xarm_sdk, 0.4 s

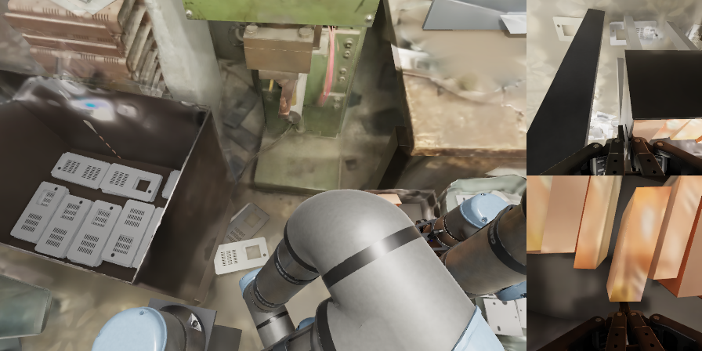R 341 -281 -126, 0 5 -100, 94 35 2, 0. L 95 -191 -98, 11 -64 -76, 99 17 0, 6. Camera 60 57 762, 45 14 -88, 18 -98 -7
right.set_servo_cartesian([341.0, -280.9, -125.9, 178.8, -2.6, 110.7])
right.set_gripper_position(4)
left.set_servo_cartesian([94.8, -190.8, -98.2, -179.9, 40.3, 99.7])
left.set_gripper_position(55)

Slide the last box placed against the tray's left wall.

right.set_servo_cartesian([337.8, -257.0, -121.5, 178.8, -2.7, 110.8])
left.set_servo_cartesian([94.6, -190.8, -98.2, -179.8, 40.3, 99.7])
left.set_gripper_position(0)
